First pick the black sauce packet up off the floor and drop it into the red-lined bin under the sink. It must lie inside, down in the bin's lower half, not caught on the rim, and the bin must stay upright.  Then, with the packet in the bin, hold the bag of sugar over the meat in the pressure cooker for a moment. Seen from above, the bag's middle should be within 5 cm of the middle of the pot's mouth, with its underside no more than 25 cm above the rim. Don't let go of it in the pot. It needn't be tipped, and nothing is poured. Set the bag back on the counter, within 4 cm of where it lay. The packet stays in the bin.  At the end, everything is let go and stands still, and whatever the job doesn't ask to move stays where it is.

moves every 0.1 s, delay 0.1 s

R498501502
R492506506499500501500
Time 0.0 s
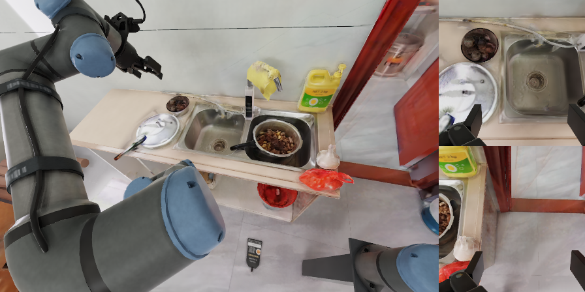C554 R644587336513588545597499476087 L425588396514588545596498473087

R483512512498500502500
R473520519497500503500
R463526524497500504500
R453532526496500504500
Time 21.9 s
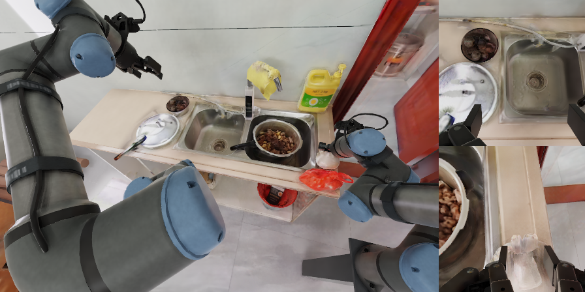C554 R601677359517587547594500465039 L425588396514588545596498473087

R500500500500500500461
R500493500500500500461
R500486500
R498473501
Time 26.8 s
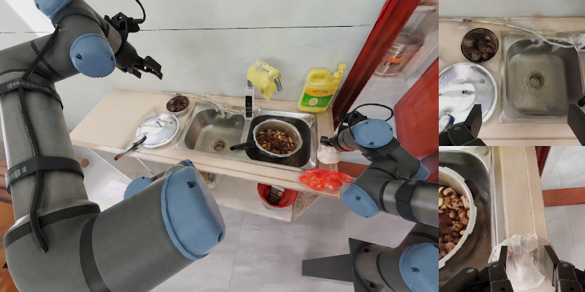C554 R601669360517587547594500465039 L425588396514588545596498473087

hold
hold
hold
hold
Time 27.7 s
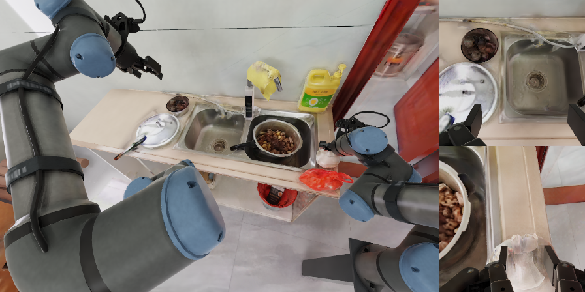C554 R601676359517587547593501465039 L425588396514588545596498473087

hold
hold
hold
R500500500499500500540
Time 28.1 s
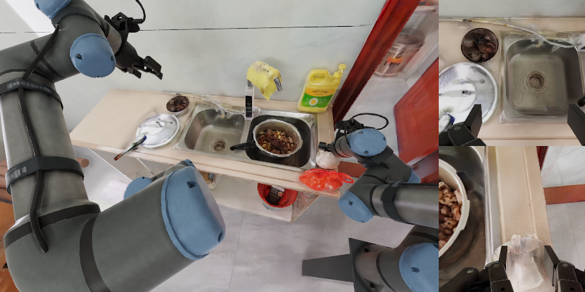C554 R601677359517587547594501465039 L425588396514588545596498473087

R500500500499500500540
R500499500500500500540
R500499500500500500538
R498491496500500500525
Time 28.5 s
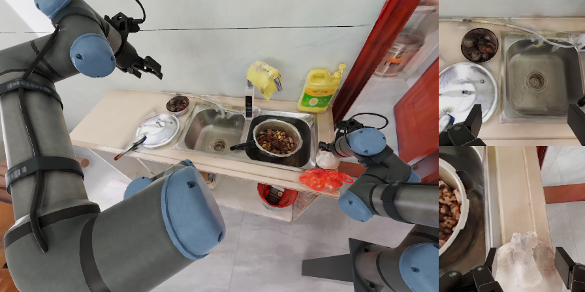C554 R601677359517587547594500465068 L425588396514588545596498473087

R497483491500500500512
R493465482
R491455475
R489446471
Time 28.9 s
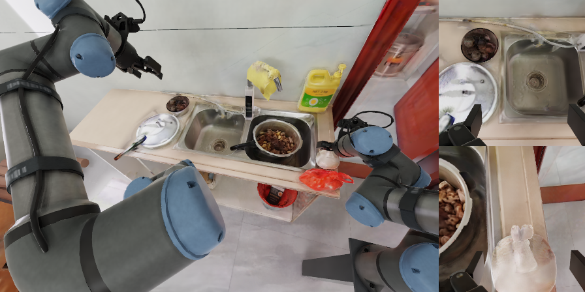C554 R600669355518587546594500465087 L425588396514588545596498473087

R489446472
R493466483
R496485493
hold
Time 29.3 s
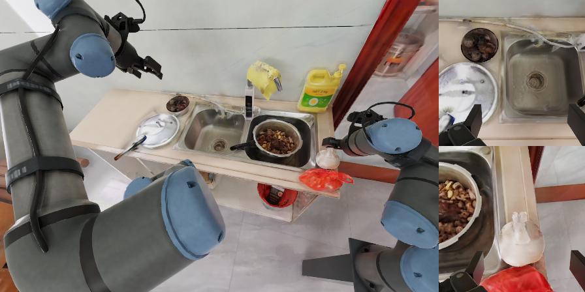C554 R596653346517587547594500465087 L425588396514588545596498473087

hold
hold
hold
hold
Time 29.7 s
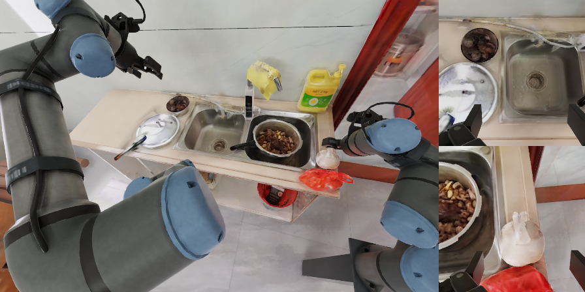C554 R596653346517587547594500465087 L425588396514588545596498473087

hold
hold
hold
hold
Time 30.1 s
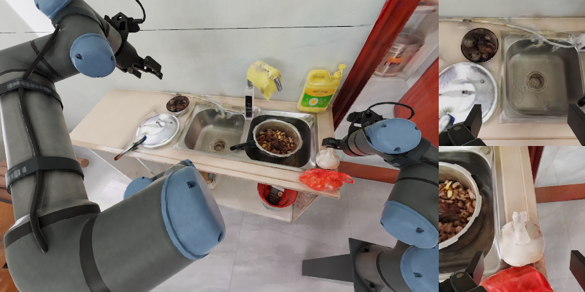C554 R596653346517587547594500465087 L425588396514588545596498473087

hold
hold
hold
hold
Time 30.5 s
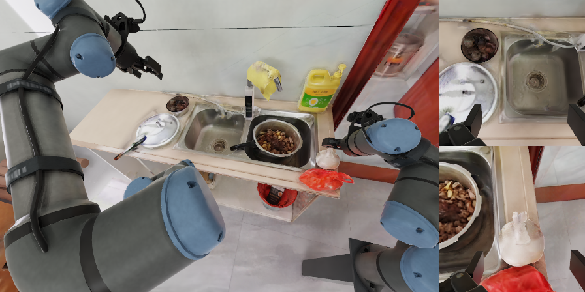C554 R596653346517587547594500465087 L425588396514588545596498473087

done
